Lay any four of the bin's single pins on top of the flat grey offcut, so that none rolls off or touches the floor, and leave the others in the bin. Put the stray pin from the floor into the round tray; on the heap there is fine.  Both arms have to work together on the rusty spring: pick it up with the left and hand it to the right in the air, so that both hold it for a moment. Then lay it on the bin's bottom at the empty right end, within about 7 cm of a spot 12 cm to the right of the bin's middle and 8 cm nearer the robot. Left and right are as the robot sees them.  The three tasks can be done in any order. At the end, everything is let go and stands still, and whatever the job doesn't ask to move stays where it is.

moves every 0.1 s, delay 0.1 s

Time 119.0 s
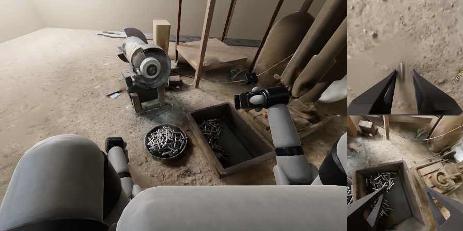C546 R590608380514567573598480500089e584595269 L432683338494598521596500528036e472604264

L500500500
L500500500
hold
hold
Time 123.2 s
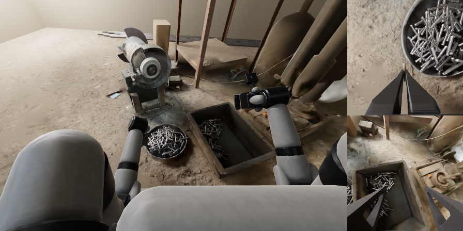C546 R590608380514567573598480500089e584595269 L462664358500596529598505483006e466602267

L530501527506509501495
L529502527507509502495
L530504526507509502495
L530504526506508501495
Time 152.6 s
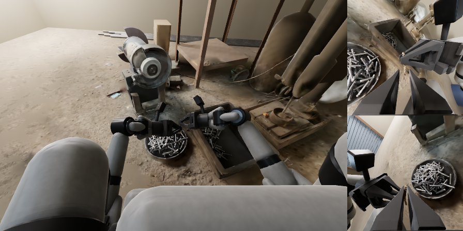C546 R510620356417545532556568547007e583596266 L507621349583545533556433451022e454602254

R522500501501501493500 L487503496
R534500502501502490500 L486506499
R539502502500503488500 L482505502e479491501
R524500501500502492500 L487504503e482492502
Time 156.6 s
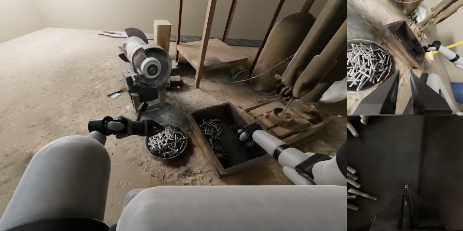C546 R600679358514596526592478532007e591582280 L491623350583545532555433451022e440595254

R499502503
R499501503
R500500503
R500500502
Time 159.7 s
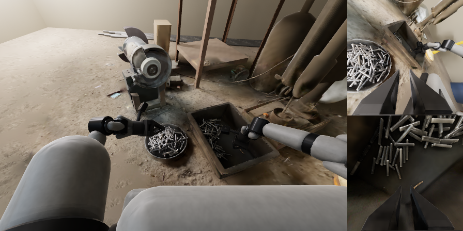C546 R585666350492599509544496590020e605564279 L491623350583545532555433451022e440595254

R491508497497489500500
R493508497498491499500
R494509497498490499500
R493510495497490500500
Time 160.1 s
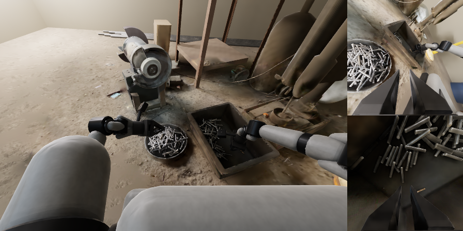C546 R582670349492600505530498595020e603565280 L491623350583545532555433451022e440595254

R496509496498495500500
R499508499
R499509499
R498510498
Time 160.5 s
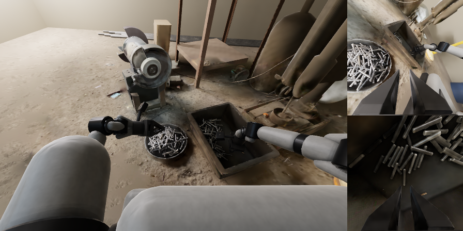C546 R581672349492600503526499597020e602566281 L491623350583545532555433451022e440595254

R498508500
R499506499
R499503499
R499502500
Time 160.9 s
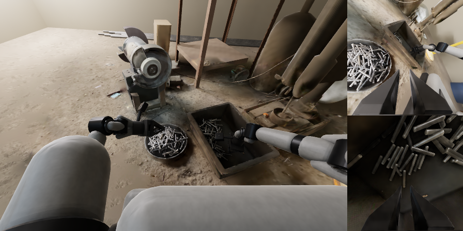C546 R581673349492600503526500597020e601567282 L491623350583545532555433451022e440595254

R499502500
R499502500
R500502499
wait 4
R501504500
R501507498
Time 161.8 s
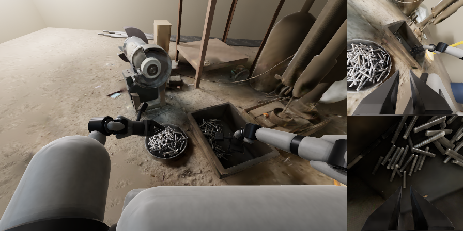C546 R581674349492600503525499597020e600567282 L491623350583545532555433451022e440595254

R500507498
R498507498500501500500
R498507500
R499507500500502500500
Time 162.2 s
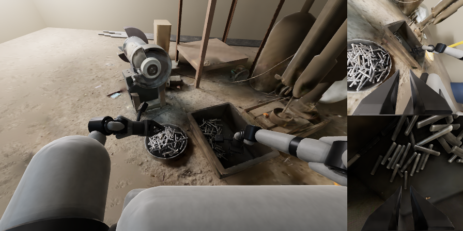C546 R581676348492600502526500597020e599569282 L491623350583545532555433451022e440595254

R499507500
R499508501
R499506501
R498505500
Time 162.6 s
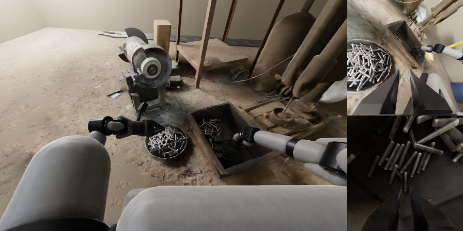C546 R581679348492600502527501596020e598570282 L491623350583545532555433451022e440595254

R499504501
R499503501
R499503501
R499503501
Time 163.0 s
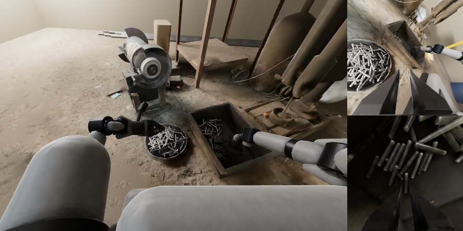C546 R581680348492600502527501596020e597571282 L491623350583545532555433451022e440595254

R499504501
R499504501
R499503501
R499503501
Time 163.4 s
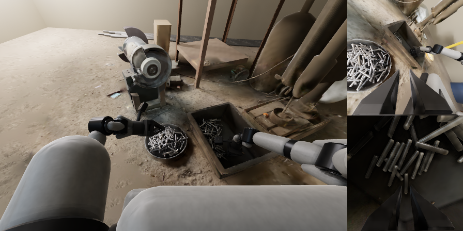C546 R581681348492600502527501596020e597571282 L491623350583545532555433451022e440595254

R499504502
R499504501
R498504501
R499503501
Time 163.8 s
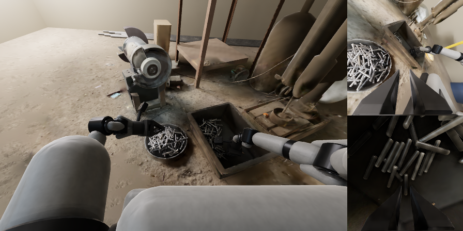C546 R581682348492600502527501596020e596572282 L491623350583545532555433451022e440595254

R499503501
R500500500
hold
hold
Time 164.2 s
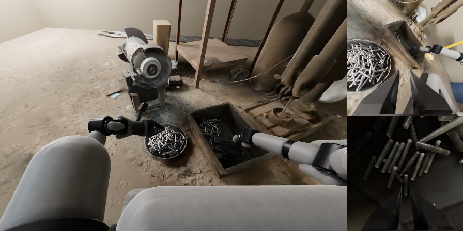C546 R581681348491600502527500596020e596572282 L491623350583545532555433451022e440595254

hold
R500502500
R500502500
R499503499499500500480
R500503500499500500480
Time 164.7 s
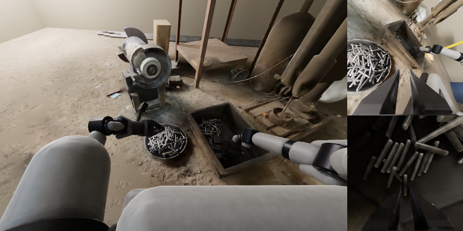C546 R581681348492600503527500596007e596572282 L491623350583545532555433451022e440595254

R500502499499500500493
R500502500500500500494
R499502500500500500494
R500502499
R500502499
R500502500
R500502500
R500502500
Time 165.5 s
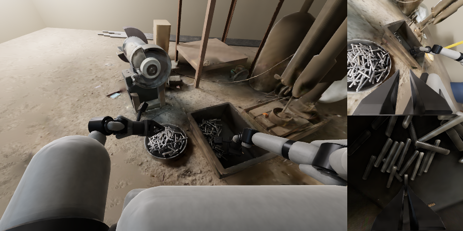C546 R581682348492600502527500596007e596572282 L491623350583545532555433451022e440595254

R499502499
R500502499
R500498499
R500494499
R499484500
R502478499
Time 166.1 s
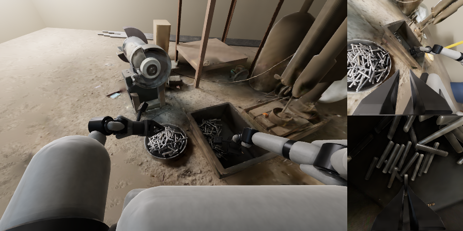C546 R580680347491600501527501596007e598570282 L491623350583545532555433451022e440595254

R509465501
R515454503499500498494
R520454498499507497494
R520457495499514497494
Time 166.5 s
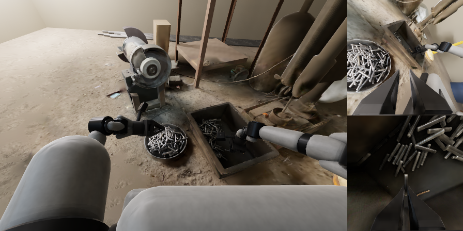C546 R583664347492600500531502595007e605561279 L491623350583545532555433451022e440595254

R520464488499517497494
R521468486500519497494
R523472484500520497494
R525473484501520497494
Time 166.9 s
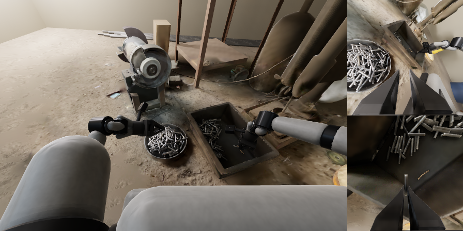C546 R590651341495600500555502584007e613553274 L491623350583545532555433451022e440595254

R525477479501520498494
R525482474500519498494
R518492480499512498494
R517493481500512498494
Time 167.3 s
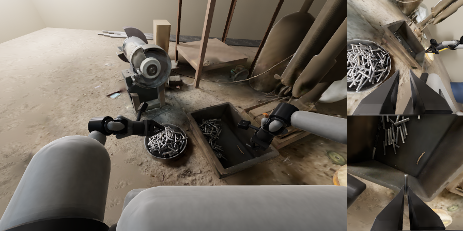C546 R599643333499600502574500568007e618547268 L491623350583545532555433451022e440595254

R518489478501516499494
R517493481500511498494
R521496479499512498494
R519495476500517499494
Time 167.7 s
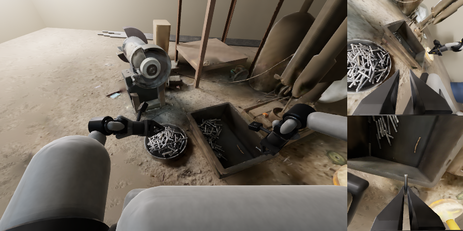C546 R604640326499600503585499553007e621543262 L491623350583545532555433451022e440595254

R517495483501512499494
R520499483501512498494
R520502480502516499494
R517502483501511499494
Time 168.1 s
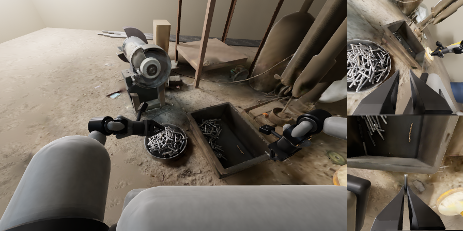C546 R610639320501600505593498536007e623539259 L491623350583545532555433451022e440595254

R519507482500512499494
R522512481501517500494
R518510483500512499494
R519513484500512499494
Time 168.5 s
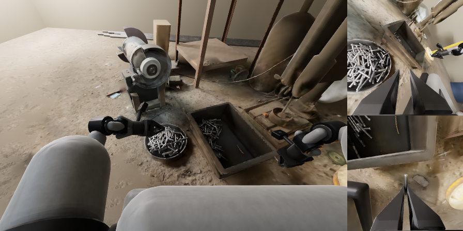C546 R619643312503600505599496516007e624535256 L491623350583545532555433451022e440595254

R519519485501517500494
R516514487500512500494
R514518485499512500494
R516523489502517501494
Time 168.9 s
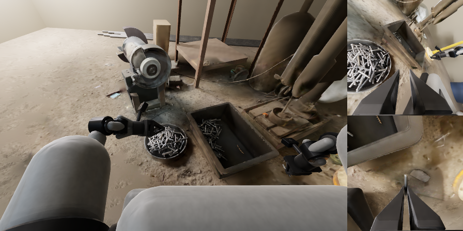C546 R624649308503600506600498497007e624537255 L491623350583545532555433451022e440595254

R514517492501512500494
R509521490500511501494
R512526492501516501494
R511519494501512500494
